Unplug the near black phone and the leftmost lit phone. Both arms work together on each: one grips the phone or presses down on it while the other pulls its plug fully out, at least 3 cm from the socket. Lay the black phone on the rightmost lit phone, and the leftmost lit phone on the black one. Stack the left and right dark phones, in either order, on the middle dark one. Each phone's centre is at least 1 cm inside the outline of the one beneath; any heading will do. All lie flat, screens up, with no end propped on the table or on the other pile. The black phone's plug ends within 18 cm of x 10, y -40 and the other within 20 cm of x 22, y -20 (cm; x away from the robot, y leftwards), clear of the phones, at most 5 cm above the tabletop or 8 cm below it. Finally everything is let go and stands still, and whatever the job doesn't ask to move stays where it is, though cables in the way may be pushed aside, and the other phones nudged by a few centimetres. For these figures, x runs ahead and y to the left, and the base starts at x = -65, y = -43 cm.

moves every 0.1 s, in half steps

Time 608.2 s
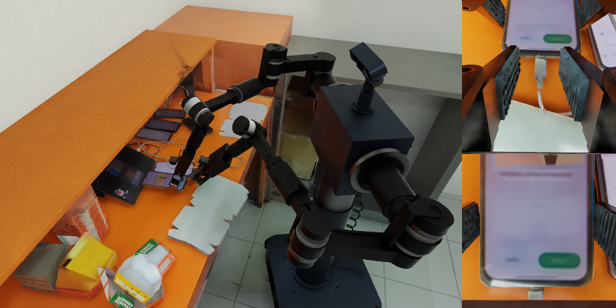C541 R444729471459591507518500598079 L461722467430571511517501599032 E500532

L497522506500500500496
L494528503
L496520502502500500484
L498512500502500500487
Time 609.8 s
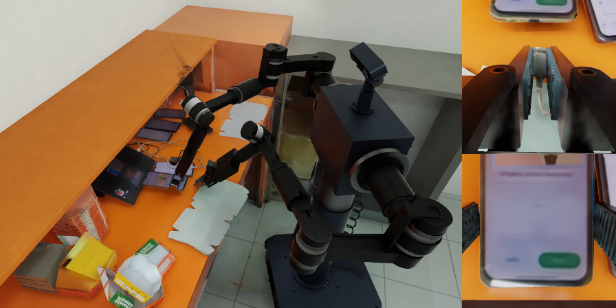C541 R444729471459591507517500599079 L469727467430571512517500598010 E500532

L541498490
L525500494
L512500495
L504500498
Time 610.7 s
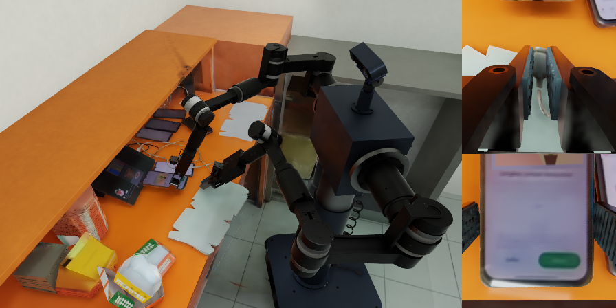C541 R444727471459591507517500598079 L473727466430571512517501599010 E500532

R510464523500506500490 L486500503
R516460546500510500490 L480502504
R520476588500516500490 L478502504
R523494621500524500490 L478502504
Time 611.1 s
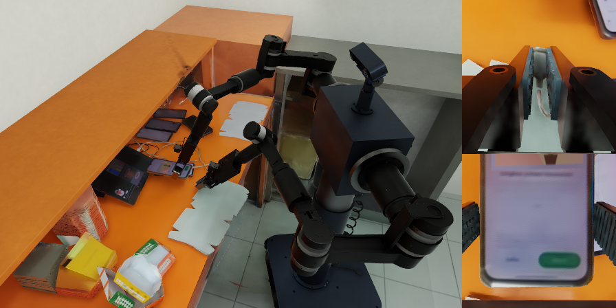C541 R448721484460591511527501596079 L468727466430570511517501599010 E500532

R524500637500526500490 L478502504
R524498633500526500490 L478502504
R526498633500526500490 L478502504
R526500633500526500490 L480502504
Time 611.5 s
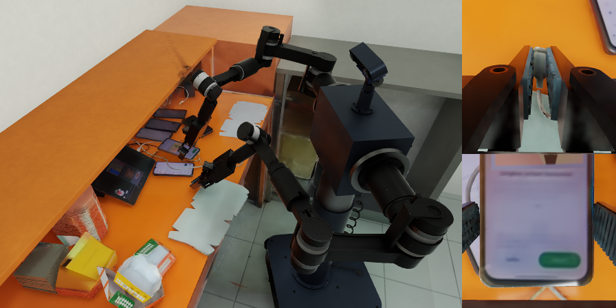C541 R454721511463591518545501589079 L463727466430570511516501599010 E500532

R526500631500526500490 L480502504
R524500631500526500490 L478502504
R526500631500526500490 L478502504
R526500631500526500490 L480502504
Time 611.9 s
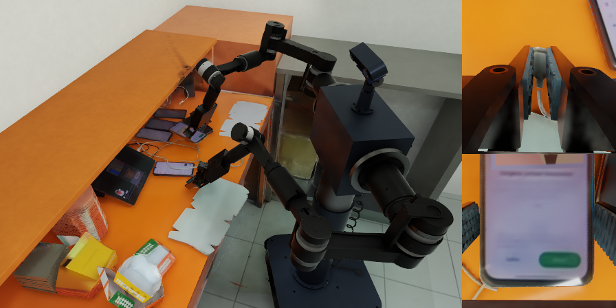C541 R460721539467591525561501579079 L458727467430570511516501599010 E500532

R528498631500526500490 L484504504
R528498629500526500490 L490508503
R519516596500520500490 L494510501
R510532559500512500490 L496510502
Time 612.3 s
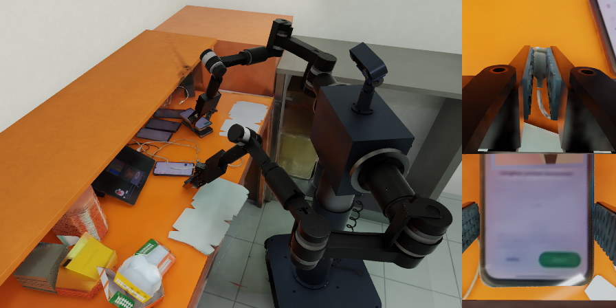C541 R465723562471591530573501568079 L456729468430571511517501599010 E500532

R506540525 L498514502
R503542506 L500514500
R502530500 L502510500
R500514502 L500506500
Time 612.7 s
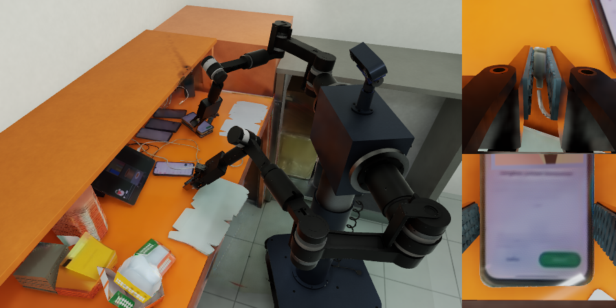C541 R466730565472591531574501567079 L456731469430571512517501599010 E500532

R500506500
hold
hold
hold
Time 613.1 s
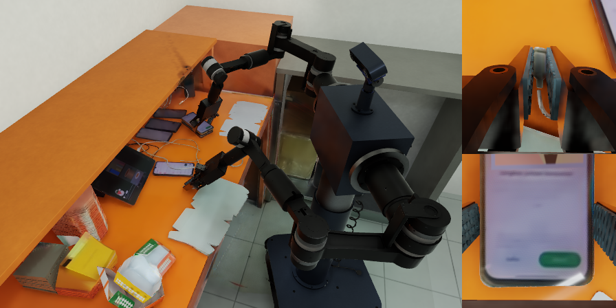C541 R465730565471591531574501567079 L456732469430571512517501598010 E500532

R500500500500502500514 L500502500500500500524
R500500500500502500506 L500502500500500500524
R500500500500500500505 L500500500500500500521
L500498500500500500507
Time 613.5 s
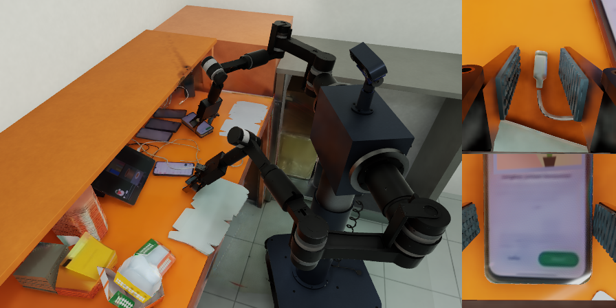C541 R466730565471591531575501566082 L456732469430571512517501598032 E500532

R500484500 L500492500
R500468500 L500484500
R474458494504492504500 L500470498
R451454490505482508500 L500460498
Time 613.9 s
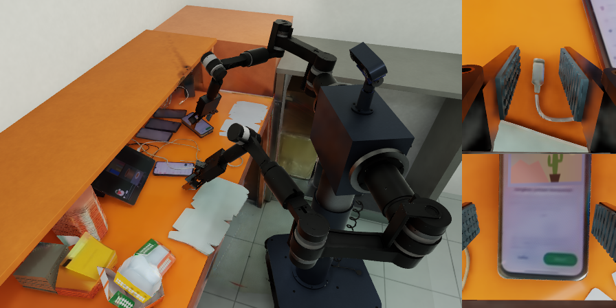C541 R463724564469590531572501570082 L456727469430571512517500598032 E500532

R414472478509468517488 L504460482498502496500
R380488471512458523488 L507464470499506494500
R372496467514456523481 L506468454499508492500
R374498469514456523493 L507472444497510490500
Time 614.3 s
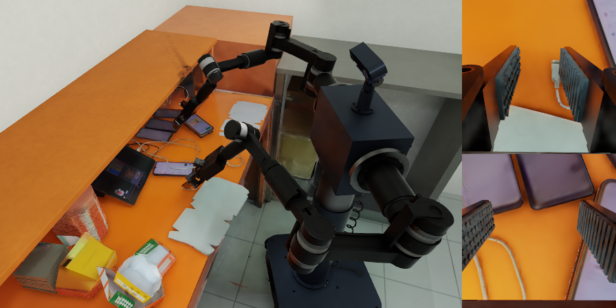C541 R437720558445580525546503589062 L458720462435575514523501597032 E500532

R380504470514456523488 L507474438497508490500
R388508472514458521491 L507474438499508490500
R435528482507478511495 L507474440499510490500
R478548494 L509474441497510488500
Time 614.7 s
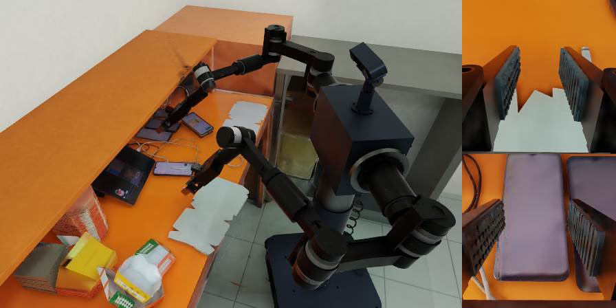C541 R418724554432571517525500597050 L460715449442580518531501595032 E500532

R496542498 L508480457499506492500
R500530500 L505486470501502494500
R500514500 L501492486
L498498496
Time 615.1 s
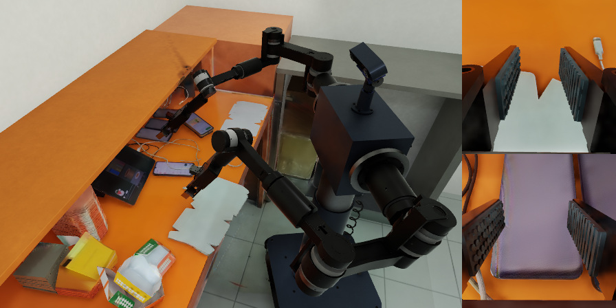C541 R418729553432571517524500597050 L461712444446582519533500594032 E500532

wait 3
R500502500
R502504500
R502504500
R502504500
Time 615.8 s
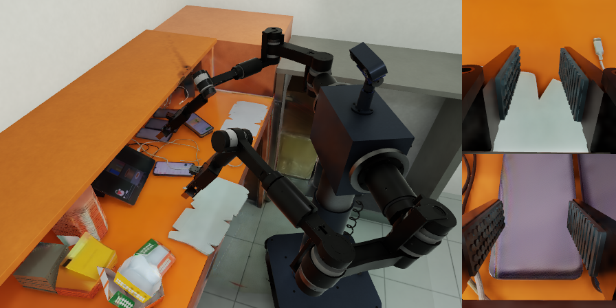C541 R418730553432571517524500597050 L461712444446582519533500594032 E500532

R502504498
R502504500
R500504500
R500506500
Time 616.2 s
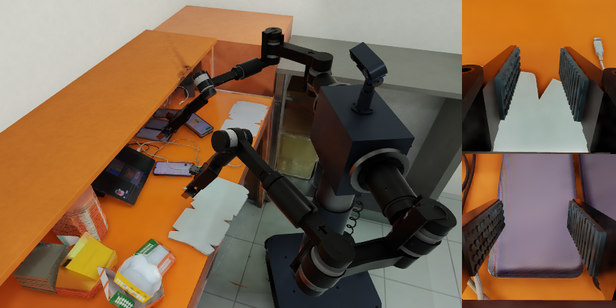C541 R418730553432571517524500597050 L461712444446582519533500594032 E500532

R500506500
R500506502
R500500500
R500500500
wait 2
R500502498
R500504496
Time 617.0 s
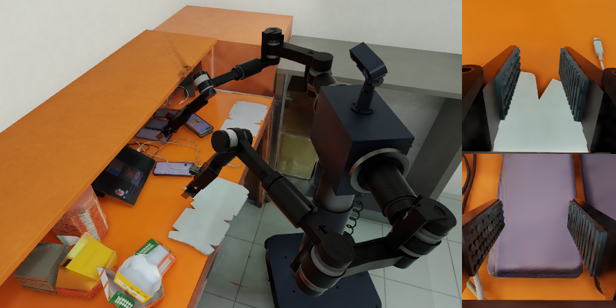C541 R418730553431571517524501597051 L461712444446582519533500594032 E500532

R499504488
R496502482
R496502478
R498504478
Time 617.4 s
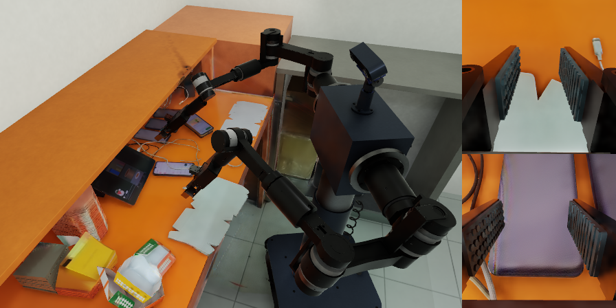C541 R417730550431570517525501597051 L461712444446582519533500594032 E500532

R499500486500500500518
R501496494500500500518
R496502506500500500530
R487508513500500500520
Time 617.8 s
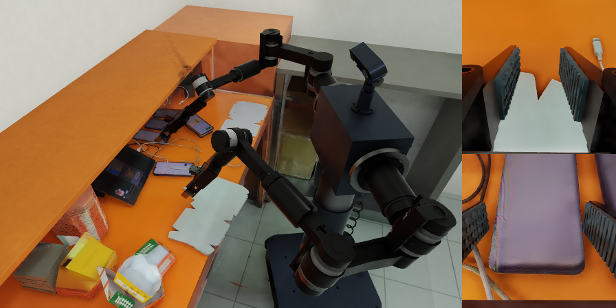C541 R416731549431571517525501597076 L461712444446582519533500594032 E500532

R491506507500500500513
hold
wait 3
R500500498
R500500496
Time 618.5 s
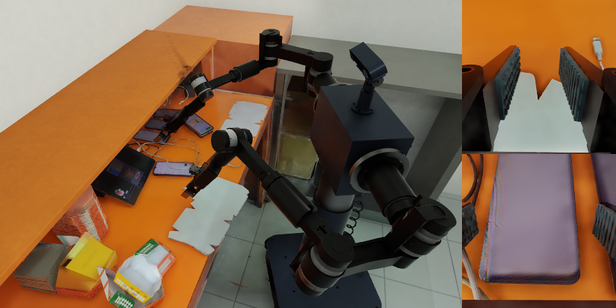C541 R416731550432571518525501597083 L461712444446582519533500594032 E500532

R499500494
R498500496500502498500
hold
R500502498
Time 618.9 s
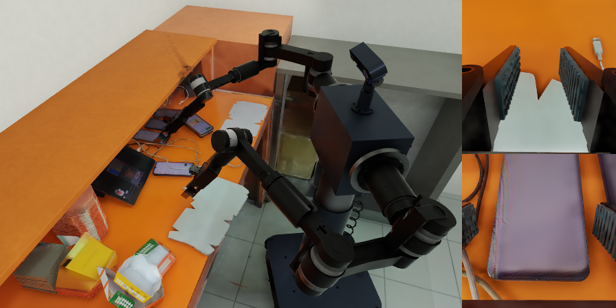C541 R416732549432571518526500597083 L461712444446582519533500594032 E500532

R500504500
R500504500
R500504500
R500506500
R500506500
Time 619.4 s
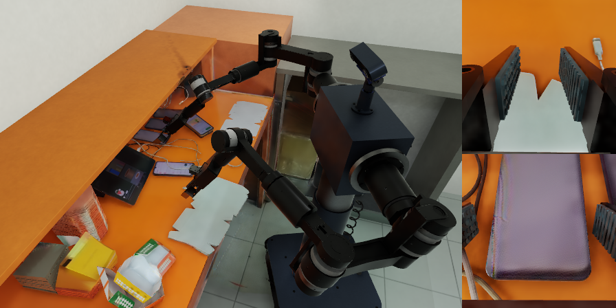C541 R416733549432572518526500597083 L461712444446582519533500594032 E500532

R500506500
R500504500
R500504500
R500504500
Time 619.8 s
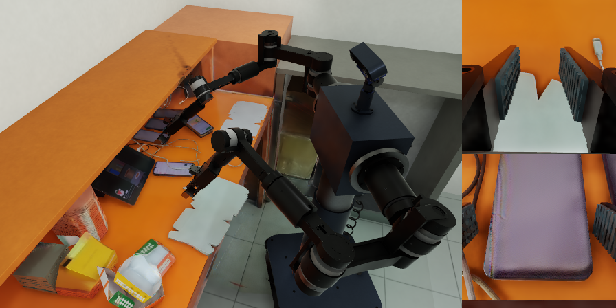C541 R416734549432572518526500597083 L461712444446582519533500594032 E500532

R500506500
R500506500
R500506500
R500504500
